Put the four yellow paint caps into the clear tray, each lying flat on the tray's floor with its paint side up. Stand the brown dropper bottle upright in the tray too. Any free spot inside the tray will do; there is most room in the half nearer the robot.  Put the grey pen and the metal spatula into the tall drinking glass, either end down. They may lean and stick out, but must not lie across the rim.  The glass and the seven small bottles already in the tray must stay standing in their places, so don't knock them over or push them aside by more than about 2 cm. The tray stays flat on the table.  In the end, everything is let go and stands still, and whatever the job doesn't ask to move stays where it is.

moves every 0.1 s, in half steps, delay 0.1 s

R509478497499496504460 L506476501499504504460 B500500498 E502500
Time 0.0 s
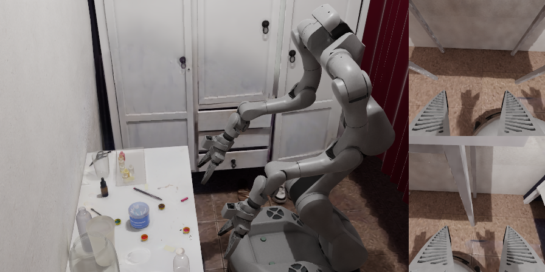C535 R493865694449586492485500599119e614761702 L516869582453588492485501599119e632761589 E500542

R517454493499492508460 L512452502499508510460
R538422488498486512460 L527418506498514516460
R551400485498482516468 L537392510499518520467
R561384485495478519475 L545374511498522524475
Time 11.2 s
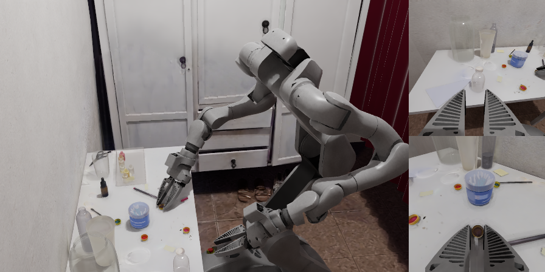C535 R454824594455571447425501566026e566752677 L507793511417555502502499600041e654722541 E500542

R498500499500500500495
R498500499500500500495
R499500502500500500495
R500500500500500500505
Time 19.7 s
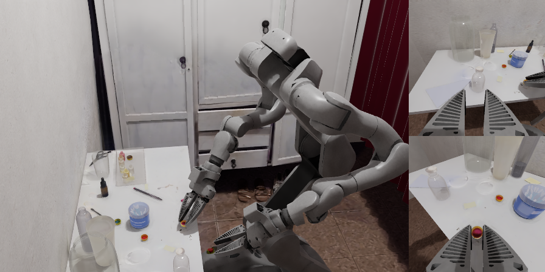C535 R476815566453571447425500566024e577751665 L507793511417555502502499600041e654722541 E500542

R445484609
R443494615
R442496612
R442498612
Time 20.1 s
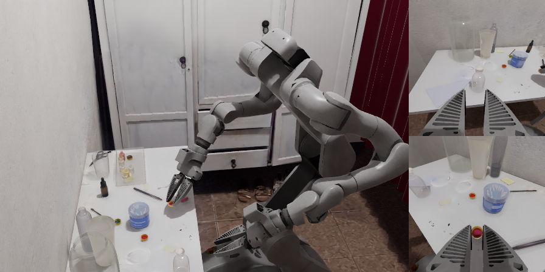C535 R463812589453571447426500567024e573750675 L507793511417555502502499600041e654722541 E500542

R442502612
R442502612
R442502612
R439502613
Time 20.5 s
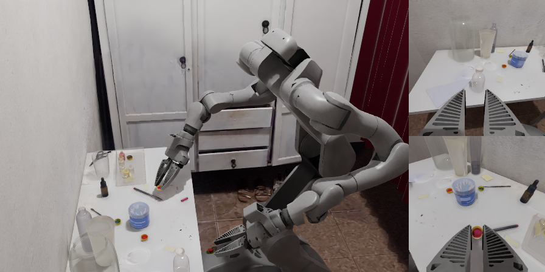C535 R450811612453571447425500567024e568748684 L507793511417555502502499600041e654722541 E500542

R437502612
R435500613
R432498614
R430498614
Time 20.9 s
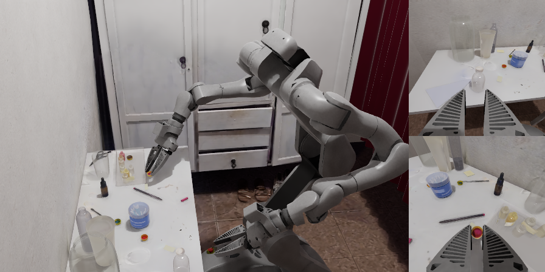C535 R438812636454571447425501566024e560747691 L507793511417555502502499600041e654722541 E500542

R430496614
R428502608
R424508602
R434518571
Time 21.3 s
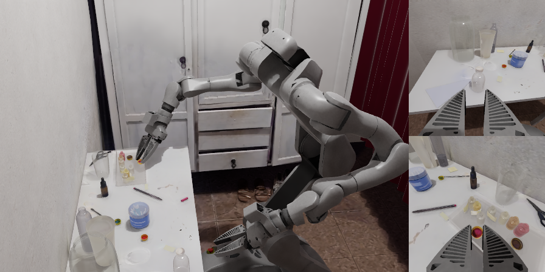C535 R425814658454572447425501566024e549745696 L507793511417555502502499600041e654722541 E500542

R441524544
R462530512
R471526496
R481520487
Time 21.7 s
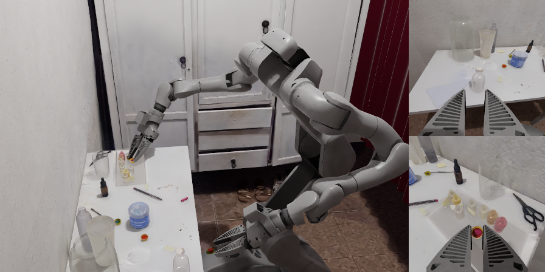C535 R416820666454571447425501566024e539746695 L507793511417555502502499600041e654722541 E500542

R486512492
R492504494500498500514
R496502498500500500510
R498500499500500500506
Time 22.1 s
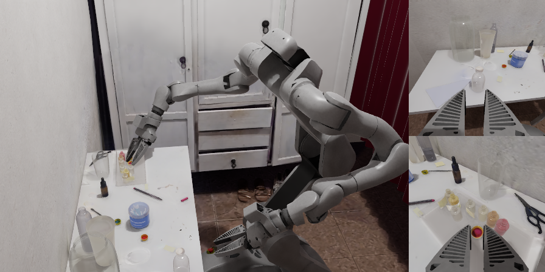C535 R414823664454571447425501566030e536747694 L507793511417555502502499600041e654722541 E500542

hold
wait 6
R508480508499500502500
R513458515497500503500
R526428516493498506500
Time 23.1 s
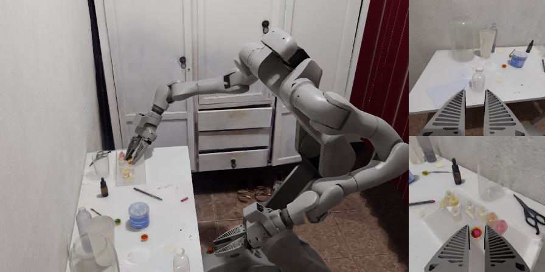C535 R414820665453570446425500566033e537746695 L507793511417555502502499600041e654722541 E500542

R537410514491496505500
R547412473497486501500
R552422431502478496500
R542450394507472494509
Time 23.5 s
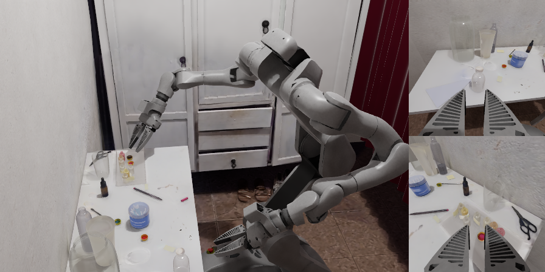C535 R421803663455567441421501561033e542742700 L507793511417555502502499600041e654722541 E500542

R532478378512472492509
R525492369517470492506
R515490371518470495500e418476512
R512490372518470495500
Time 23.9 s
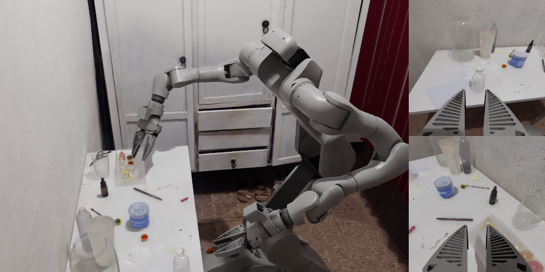C535 R428800638472575440410502544041e534739702 L507793511417555502502499600041e654722541 E500542

R511486370517470496500
R504482377516472498500
R500478382515474500500
R492474394514478504500
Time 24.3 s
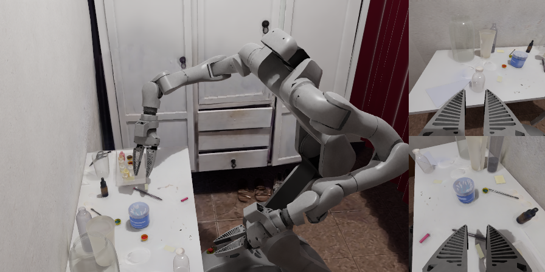C535 R435802613490583445403504525041e515735700 L507793511417555502502499600041e654722541 E500542

R487468400511480505500
R485470404510480507500
R484470401508480506500
R491472391509480504500
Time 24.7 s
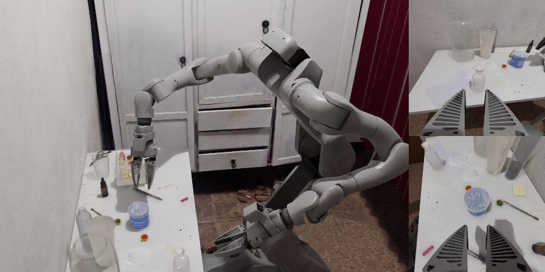C535 R438802594498588453400503509041e496734689 L507793511417555502502499600041e654722541 E500542

R493472388509478504500
R495476378508476506500
R497486372511476505500
R501504383507482503500e440478393
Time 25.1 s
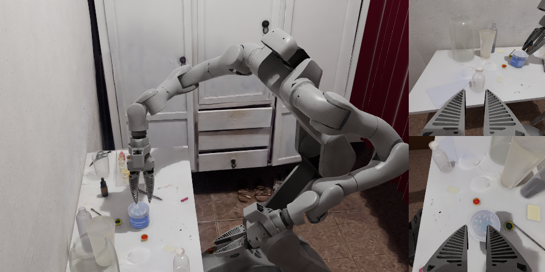C535 R440803574505593463400502493041e482733671 L507793511417555502502499600041e654722541 E500542

R498514396505486504500e461482409
R496524435500492504500
R497526457
R503520484
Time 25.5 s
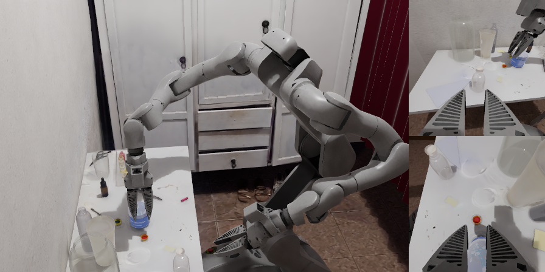C535 R440807558506594466401501485041e475731656 L507793511417555502502499600041e654722541 E500542

R506510492
R504502495
R503502497
R503502497
R502502496
hold
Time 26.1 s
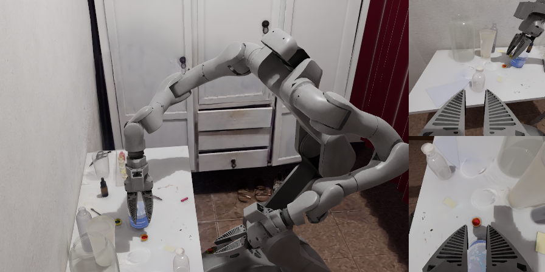C535 R440809557506594466401501485041e476732654 L507793511417555502502499600041e654722541 E500542

hold
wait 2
R503520493
R505538485
R508548482
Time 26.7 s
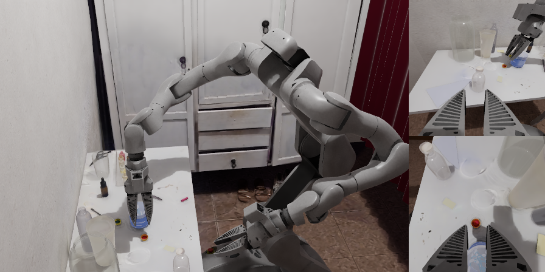C535 R440811556505594466401500485041e477733654 L507793511417555502502499600041e654722541 E500542

R508548482
R506540485
R507532490
R503522493
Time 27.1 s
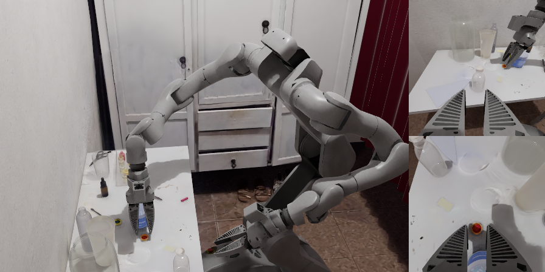C535 R441820553506594466401500485041e479737650 L507793511417555502502499600041e654722541 E500542

R502518495
R502510496
R501504498
hold
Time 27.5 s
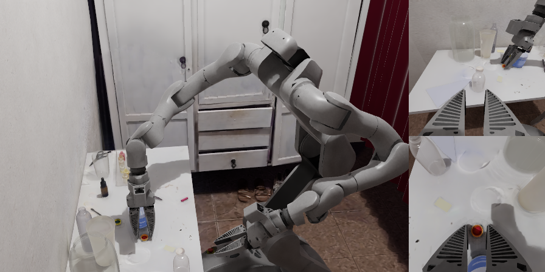C535 R442823552506594466401501485041e480738649 L507793511417555502502499600041e654722541 E500542

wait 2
R500504500
R500508500
R502508501503500499477
R502504501503500499477
R498498499500500500490
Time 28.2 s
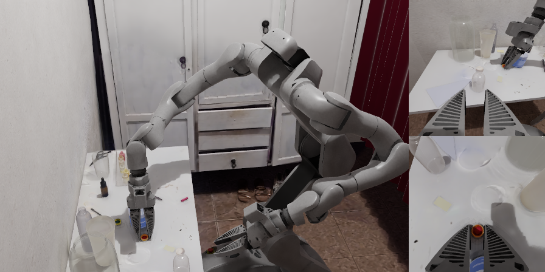C535 R442824552506594467401501485027e480738649 L507793511417555502502499600041e654722541 E500542

R497498501500500500494
R499498502500500500494
R500498500500500500494
R498498499500500500504
R498476504
R499454508
R495418517
